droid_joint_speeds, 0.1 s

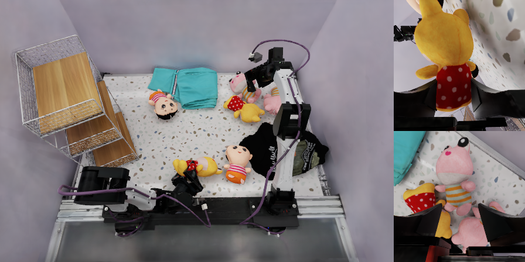R joints -3 140 133 -51 -18 -29, 576 -292 109, 52 29 -80, 51 -86 2, 88. L joints -91 88 15 39 -55 89, 153 44 98, 80 -50 -33, 0 56 -83, 59. Camera -150 6 980, 47 0 -88, -1 -100 -1

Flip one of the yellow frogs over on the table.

[0.00, 0.00, 0.00, 0.00, 0.00, 0.00, 0.00, 0.02, -0.01, -0.01, 0.03, 0.03, 0.02, 0.79]
